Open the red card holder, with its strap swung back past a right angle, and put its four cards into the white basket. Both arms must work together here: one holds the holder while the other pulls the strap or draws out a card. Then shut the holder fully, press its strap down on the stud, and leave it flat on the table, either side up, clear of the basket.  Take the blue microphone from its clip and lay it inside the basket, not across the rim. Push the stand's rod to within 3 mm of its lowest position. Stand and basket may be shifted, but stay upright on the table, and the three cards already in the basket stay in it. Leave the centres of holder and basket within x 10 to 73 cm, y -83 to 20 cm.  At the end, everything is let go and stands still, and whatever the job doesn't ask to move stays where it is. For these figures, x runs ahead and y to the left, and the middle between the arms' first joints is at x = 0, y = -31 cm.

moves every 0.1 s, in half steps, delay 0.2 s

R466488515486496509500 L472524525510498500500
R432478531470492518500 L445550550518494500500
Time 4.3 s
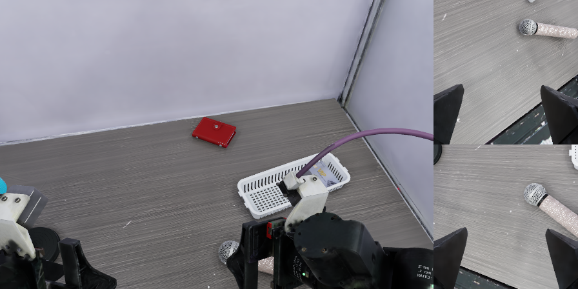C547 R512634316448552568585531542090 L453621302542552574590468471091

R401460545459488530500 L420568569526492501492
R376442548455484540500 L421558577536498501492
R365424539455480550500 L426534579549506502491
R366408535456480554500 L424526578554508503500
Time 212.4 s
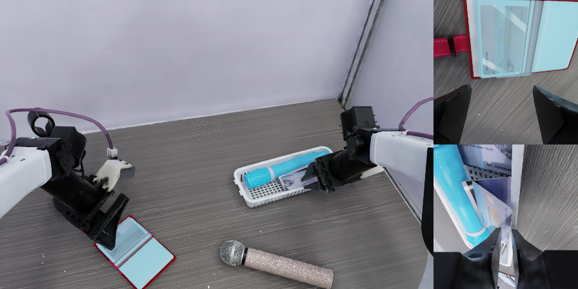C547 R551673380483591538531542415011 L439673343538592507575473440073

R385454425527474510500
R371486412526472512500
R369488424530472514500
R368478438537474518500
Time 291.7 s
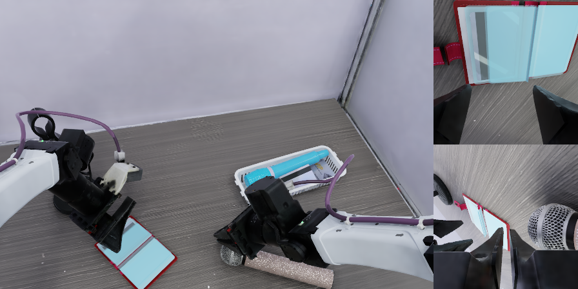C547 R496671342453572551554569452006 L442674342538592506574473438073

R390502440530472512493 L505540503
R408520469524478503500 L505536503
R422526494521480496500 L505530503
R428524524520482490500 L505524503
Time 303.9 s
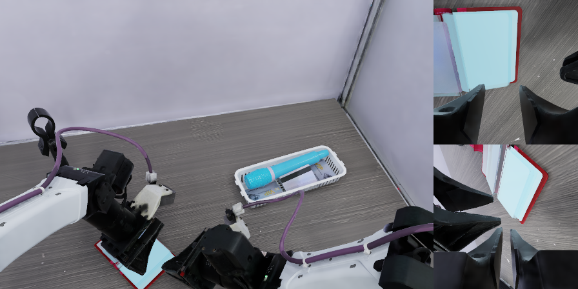C547 R473669326435555553553582480005 L458672330538592507573475436041

R434518554495512532506 L435526538488508500487
R430496559499512536506 L443536529486508499480
R434484560501510535500 L449536528488508498488
R452480545502508529500 L467526520491508496492
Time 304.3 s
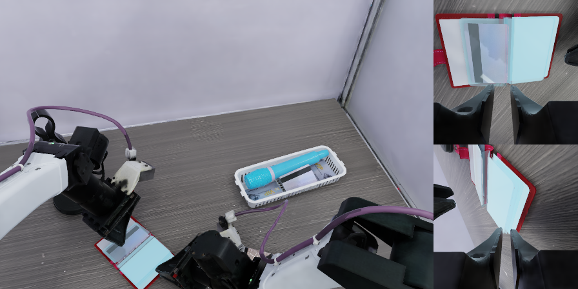C547 R468679329435555552549583474009 L447670341536593511574478437020

R459486540504504521500 L476528515491508494500
R464492535503504517500 L481532510491506494500
R469496532501502513500 L488530508493504494500
R473500531502502511500 L489536506493504494491
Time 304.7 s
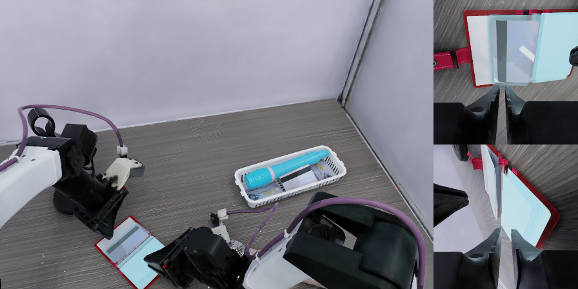C547 R462679334432549555540587472010 L442673345536593509574478436009

R478502528502502509500 L491534506493504492491
R475504530502502509500 L490538508493504492500
R481500525501500506500 L492536509493502492500
R483500525501500506500 L496528509495502493500
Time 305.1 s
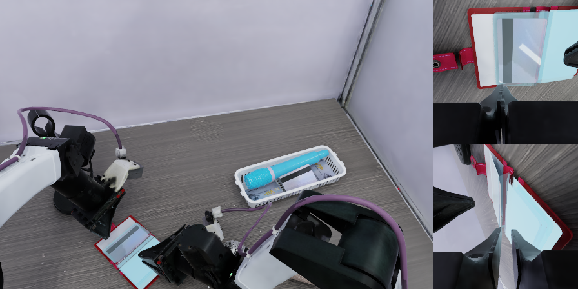C547 R459680337431547555538588472010 L440675345536593507573477436000

R484502525 L500518510497502493500
R483508525 L500514510499502494500
R483512525 L500514510499502494500
R485510521 L500514508499502494500
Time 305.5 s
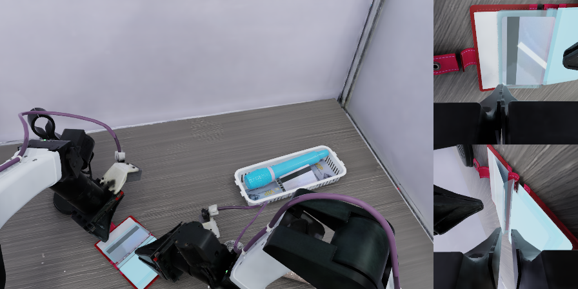C547 R457680339430546555537589472010 L439677345536593506573476436000

R490508518 L499510506
R495508515 L500504502
R497508514
R497508514 L502496500
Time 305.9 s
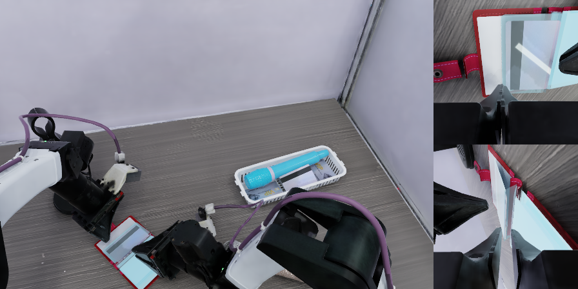C547 R455681340430545555536589472010 L439680346538592505572474436000

R498508512
R501506506
R502506502
R502506498
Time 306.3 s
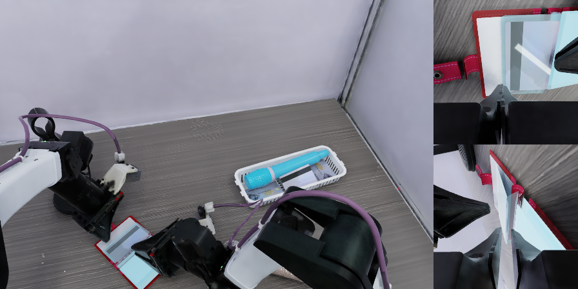C547 R454681342430544555535590472010 L439680346539592505572473436000

R502504498
R502504498
R502504498
R502504498
R502504498
R502504498
R502504498
R502504498
R502504498
R502504498
R502504498
R502504498
R502504498
R502504498
R502504498
R502504498
R502504498
R500504502
R495504505
R492504507
R490504510
R492504509
R494504507
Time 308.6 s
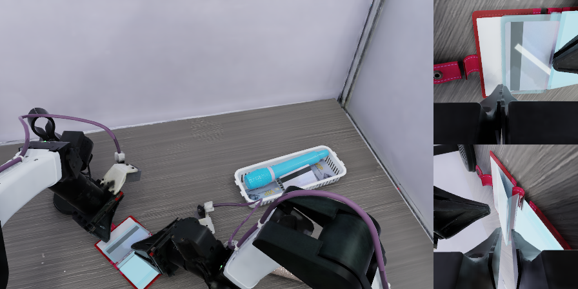C547 R454681342430544555535590473010 L439680346539592505572473436000

R497502505
R497502505
R497502505
R497502505
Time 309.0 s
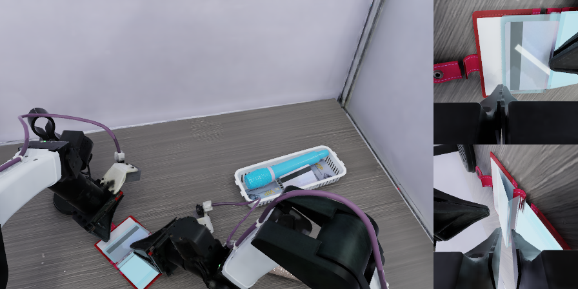C547 R453681342430544555535590473010 L439679347539592505572473436000

R497502504
hold
hold
hold
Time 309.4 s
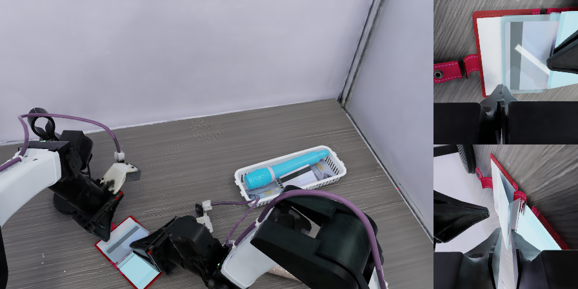C547 R453682343430545555535589473010 L439679347539592505572473436000

L497512504
R498500502 L495524505
L497524505
L496532501496500501500
L495538495493500503500
L493540492491500502500
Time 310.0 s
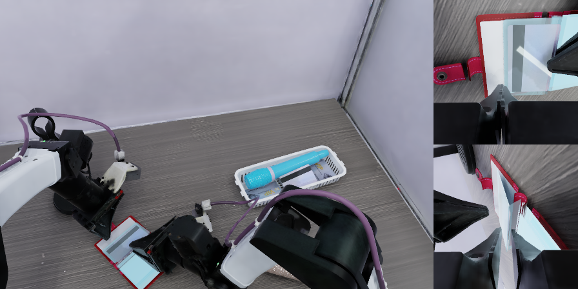C547 R453682343430545555535589473010 L439679348539592507572475435000

L492544488491500504500
L491550484489500504500
L490554481487500505500
L490558478485500505500
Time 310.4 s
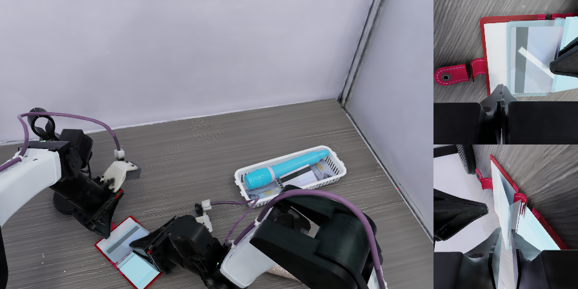C547 R453682343430545555535589473010 L439679349538592508572476435000

L492556478485500505500
L492554478485500503500
L494550478485500503500
L496548479485500501500
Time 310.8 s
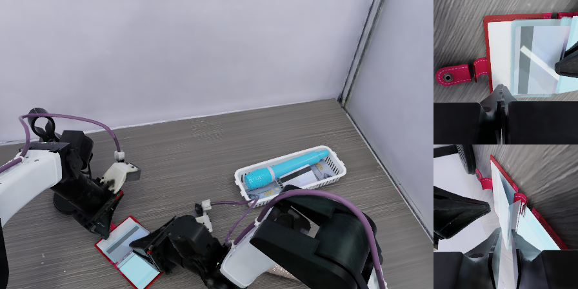C547 R453682343430545555535589472010 L438681349537593508572477435000

L496546479485500501500
L496546479485500501500
L496542481487500501500
L497528485492500500500
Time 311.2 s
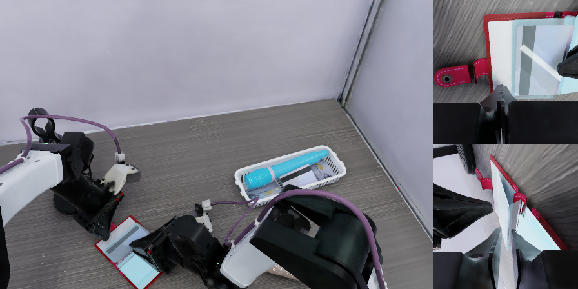C547 R453682343430545555535589472010 L438682348536593507573476435000

L497528485492500500500
L497528485492500500500
L497528485492500500500
L497528485492500500500
L497528485492500500500
L497528485492500500500
R500500498500500500495 L497528485492500500500
R500500500500500500495 L497528485492500500500
L497528485492500500500
L497528485492500500500
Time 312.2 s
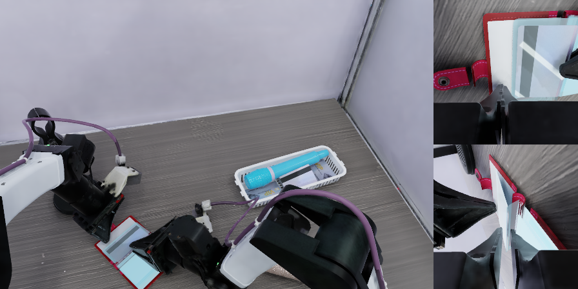C547 R453682343430545555535589472006 L438683348536593506573476436000

L497528485492500500500
L497528485492500500500
R500498500502500500496 L497528485492500500500
L497528485492500500500
L497528485492500500500
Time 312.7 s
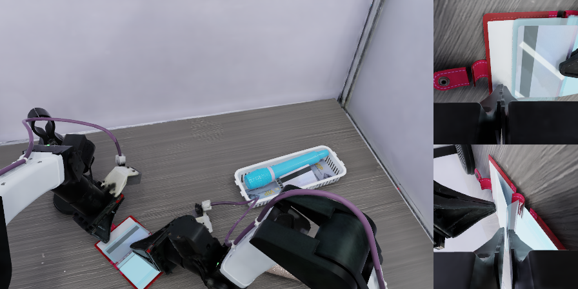C547 R453682343430545555535589472003 L438683348536593506573476436000

L497528485492500500500
L497528485492500500500
L497528485492500500500
R503500496 L497528485492500500500
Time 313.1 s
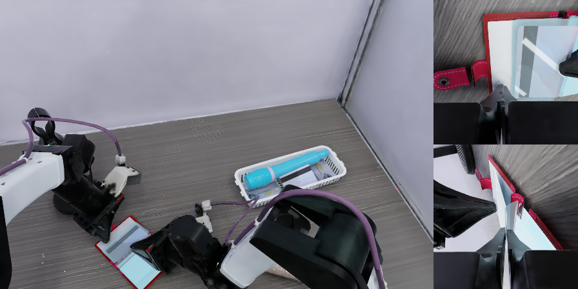C547 R453682343430545555535589472001 L438683348536593506573476436000

R508498493 L497528485492500500500
R513498488 L497528485492500500500
R517498485 L497528485492500500500
R520498484 L497528485492500500500
R522494482 L497528485492500500500
R524492481 L497528485492500500500
R526490481 L497528485492500500500
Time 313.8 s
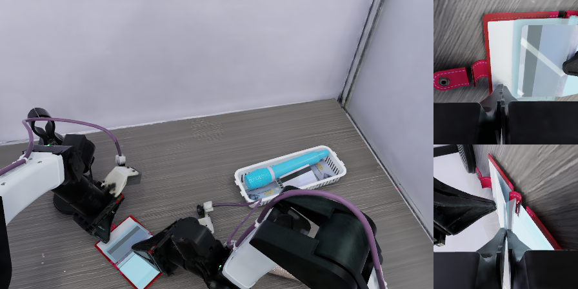C547 R454682342429544556534590473001 L438683348536593506573476436000

R524490481 L497528485492500500500
R519490486 L497528485492500500500
R515490489 L497528485492500500500
R512492490 L497528485492500500500
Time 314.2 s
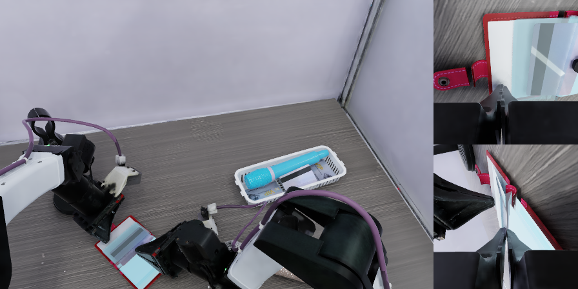C547 R456681341429544555534590473001 L438683348536593506573476436000

R510490492 L497528485492500500500
R510490492 L497528485492500500500
R510492492 L497528485492500500500
R509492494 L497528485492500500500
R505492497 L497528485492500500500
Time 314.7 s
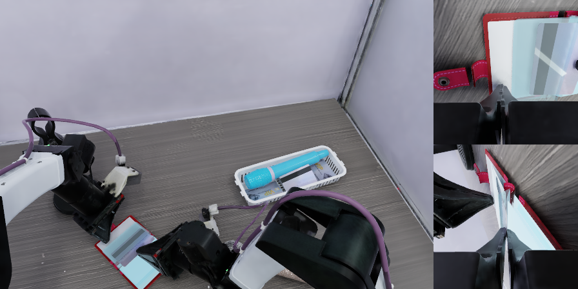C547 R457681340430544555535590473001 L438683348536593506573476436000

R500492500 L497528485492500500500
R498492502 L497528485492500500500
R496492501 L497528485492500500500
R496492501 L497528485492500500500
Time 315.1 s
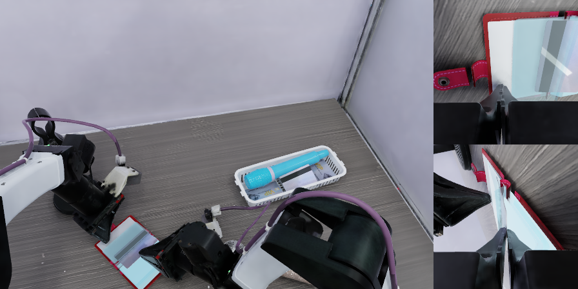C547 R458681339431546556536589472001 L438683348536593506573476436000

R496492501 L497528485492500500500
R496492501 L497528485492500500500
R496492501 L497528485492500500500
R496492501 L497528485492500500500
R496492501 L497528485492500500500
R496492501 L497528485492500500500
R496494501 L497528485492500500500
R498494502 L497528485492500500500
R498494502 L497528485492500500500
R498494502 L497528485492500500500
R498494502 L497528485492500500500
R498494502 L497528485492500500500
R498496502 L497528485492500500500
R498496502 L497528485492500500500
R498496502 L497528485492500500500
L497528485492500500500
L497528485492500500500
L497528485492500500500
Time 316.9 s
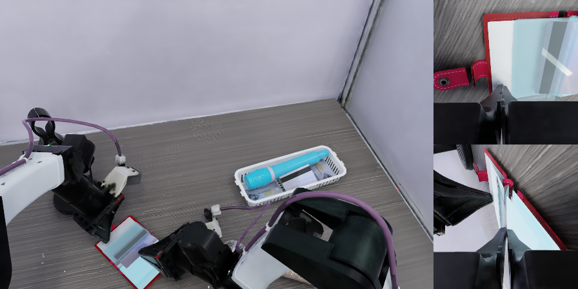C547 R458681339431545556536589472001 L438683348536593506573476436000

R513488488 L497528485492500500500
R528476475 L497528485492500500500
R543466468498502500499 L497528485492500500500
R550462467 L497528485492500500500
R562466486493508494500 L497526485492500500500
R575480501486512489500 L497526485492500500500
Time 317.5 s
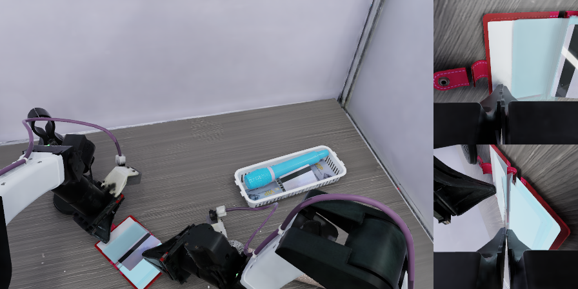C547 R461676336430544556535590473000 L438683348536593506573476436000

R595492524476518479500 L500504492496500501500
R609498545469522473500 L500484498500500500500
R621508556462524468500 L500462498500496498500
R623514554456524464500 L501442496498494498500
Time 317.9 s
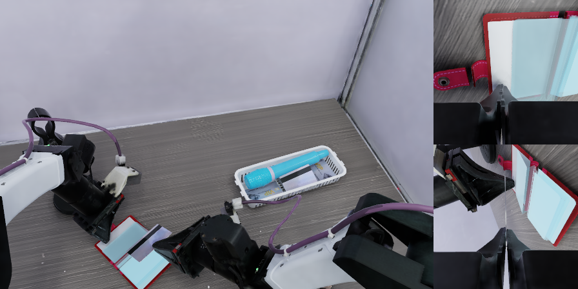C547 R470665337432544559532590470000 L438683348536593506573476436000

R618518553452522464500 L501436494498476489500
R612512552452520465500 L502432492497460483500
R614516550452520467500 L504436493497442475500
R617524547450520467500 L504438491498432469500
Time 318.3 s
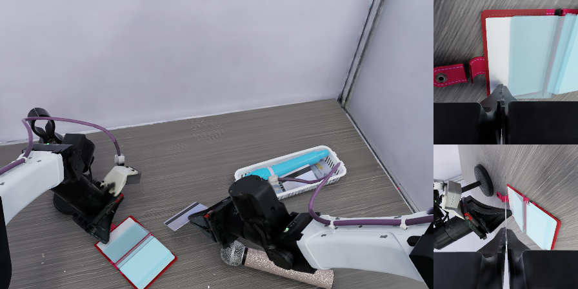C547 R487659350446558561535581454000 L438682347536593505575474439000

R620532543448520467500 L509446498499426465500
R618536543448518467500 L513450505501424464500
R617548545448518467500 L516450510504422462500
R618564541444518466500 L516448513506422462500
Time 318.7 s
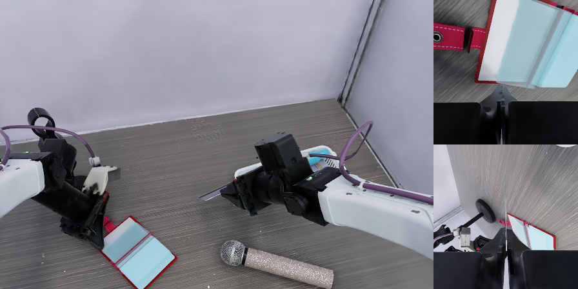C547 R504655363462572558534569437000 L437679342542590511587463467000

R619568539442518465500 L514446519506422462500
R619562539443520468500 L513444525508422463500
R583552513454512476500 L511446525508422463500
R552550486463504482500 L510446522508422463500
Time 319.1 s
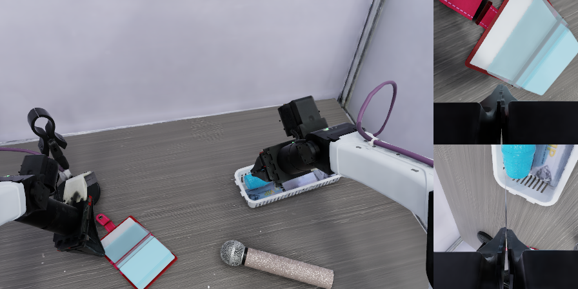C547 R521657376478585549532553421000 L438678338547585523587452503000

R524546464470498488500 L507444524507422465500
R513540468478496489500 L504444527509420465500
R508534479481496492500 L502444529509422465500
R508532483485498493500 L496448530509422467500
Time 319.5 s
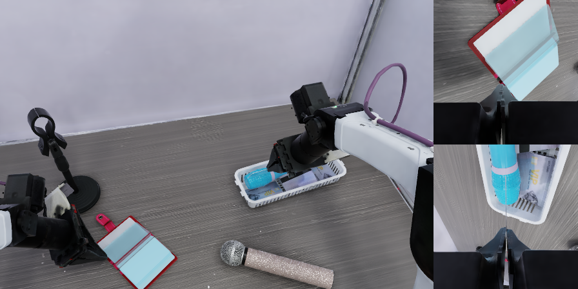C547 R528659379485590540530543415000 L439677336546581537573442536000

R507528487487498493500 L484452546510432473500
R506520489491500496500 L475458560510442480500
R503510495 L462464582513460486500
L455472591512474492500
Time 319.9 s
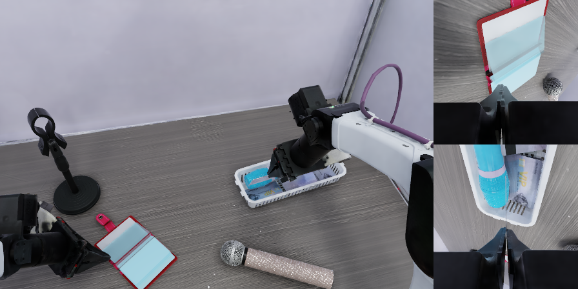C547 R529662377487593534532537413000 L440675335542576549549435559000

R501496504 L449482598511484496500
R501498504 L449482606513492499500
L452480600514496501500
L454478595512500500500
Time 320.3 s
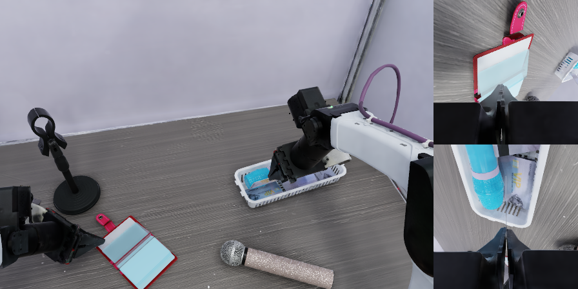C547 R529663376488594533533535412000 L434676345538575555538434565000

L470478567510502500500
L482476539508504500500
L495478515506504499500
L500476512508504500500
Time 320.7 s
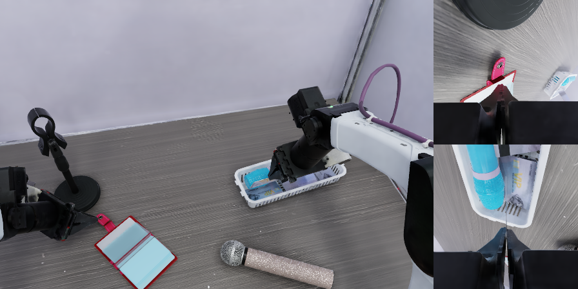C547 R529663376488594533533535412000 L428676357536574557536432564000

L497474514508504500500
L497474514508504500500
L497474514508504500500
L497476514508502500500
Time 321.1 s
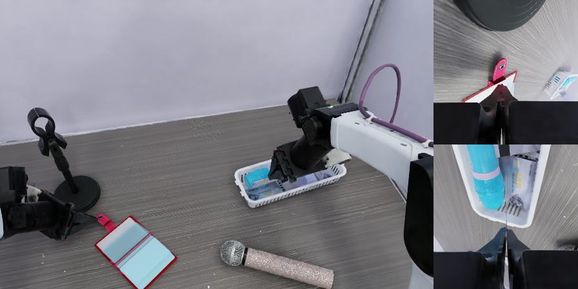C547 R529663376488594533533535412000 L428677357536574557536433565000

L498484508506502499500
L499490504
L499492504
L499492504
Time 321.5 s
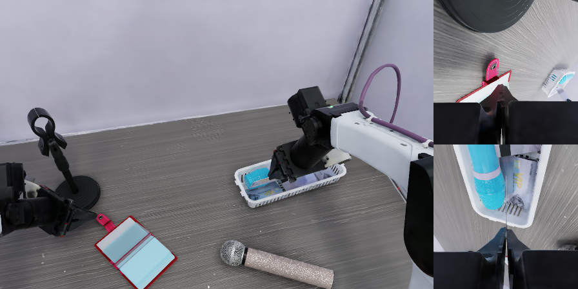C547 R529663376488594533532535412000 L427675358537572558537431562000

L499492504
L497494504
L497494504
L500494502
L500494502
L500494502
L500496502
L500496502
L500496502
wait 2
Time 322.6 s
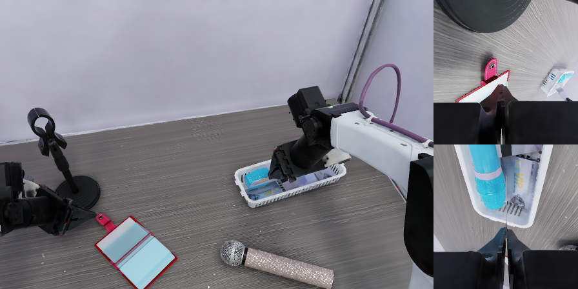C547 R529663376488593533532536412000 L427674359538572559537431562000

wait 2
R500518500513500505500
R500534502527500510500
R500542502532500513500
R492514521538498514500
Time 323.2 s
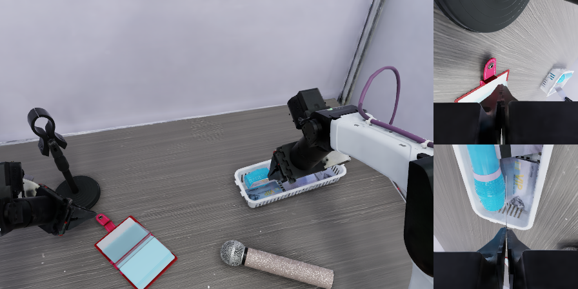C547 R530666375488593534532536412000 L427674359537572559537430561000

R486488540540498514500
R487500534532498511500
R488500526523498509500
R492500519513498505500
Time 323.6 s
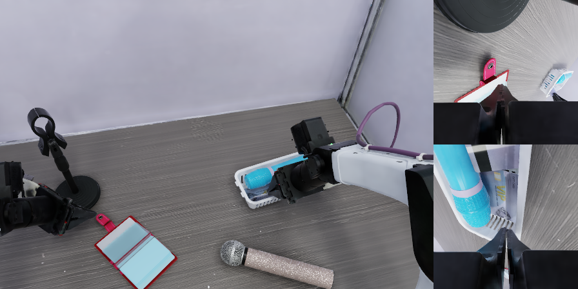C547 R530674374484588544530547417000 L427674359537572559537430561000

R496498509506498501514
R498498508504498501507
R499500506504498501505
R499500506
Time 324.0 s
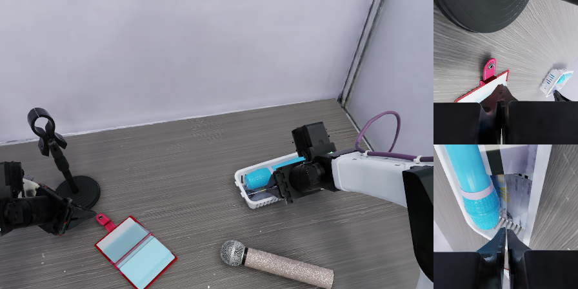C547 R529674376481585549529553420005 L427674359537572559537430561000

R497500504
hold
hold
R500492500500498500505
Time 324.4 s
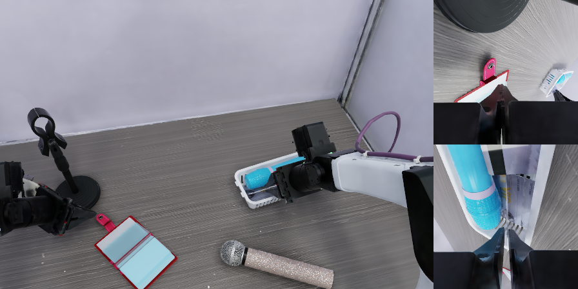C547 R529674377481584550529553421004 L427674359537572559537430561000

R500484498500498500505
R498456491
R495428485502496500500
R467420462510484500505
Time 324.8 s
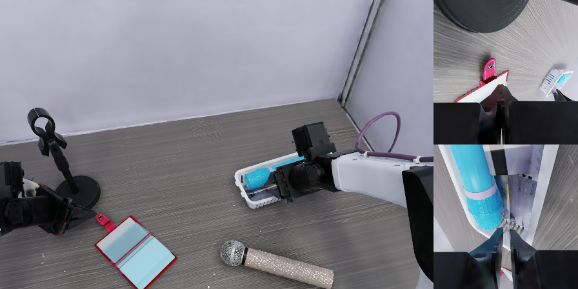C547 R529674377481584550529554421007 L427674359537572559537430561000

R437410448520472502505
R403428425530458504509
R386464399530448502506
R384488392530446502509
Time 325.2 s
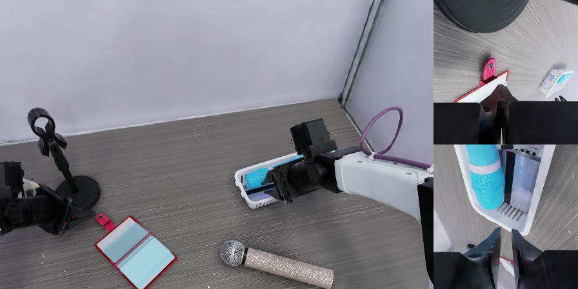C547 R524667372478583551535556425012 L427674359537572559537430561000

R379486403534446503506
R377474415540446506510 L502512509
R376464419543446509506 L507522518
R376464419545448511509 L507540524
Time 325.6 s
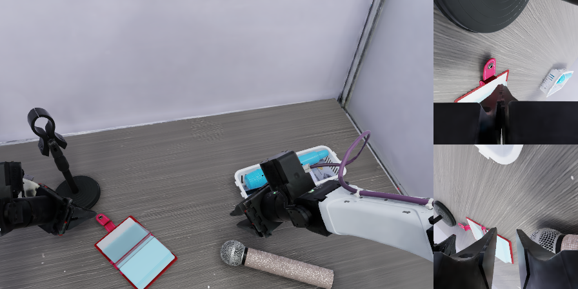C547 R506670352463579549555561443022 L427673359537572559537430561000

R376464419545448511506 L509562524
R379468422543450511510 L510576512492498498500
R380474428541454511507 L510576502490498498500
R402500451533464509506 L508564493490498500500
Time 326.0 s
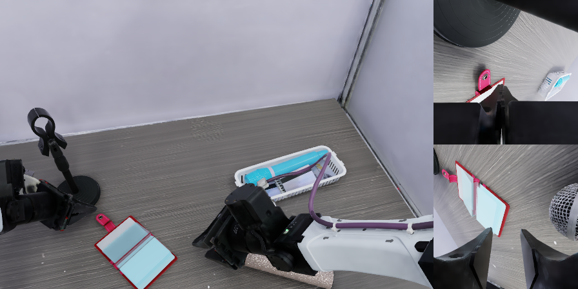C547 R487670335446570547567569473033 L426675362537570561537428559000

R420518471525474507500 L507558485487498501500
R445524501519486508500 L508566473481496502500
R457524520514494509500 L505574464475496503500
R464516525512498509500 L507572465475496501500
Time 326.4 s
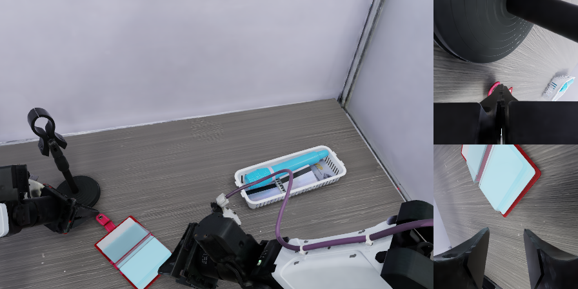C547 R474674324436564542569572495039 L426679363537570561537429559000

R468510524510500510500 L509566465477496501500
R471500521510500510500 L509560465478498499500
R474496519510500510500 L511556468480498500500
R481498514507500506500 L511556466480498500500
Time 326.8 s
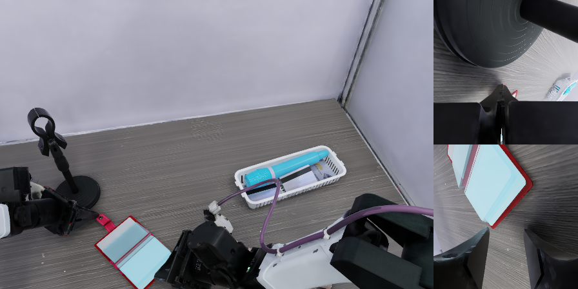C547 R471681326435563542569572498039 L426682363536571560538430561000

R487498512505500503500 L511556468480498500500
R492498507 L511554468480498500500
R494498507 L512544470482498498500
R495498505 L512542470484500499500
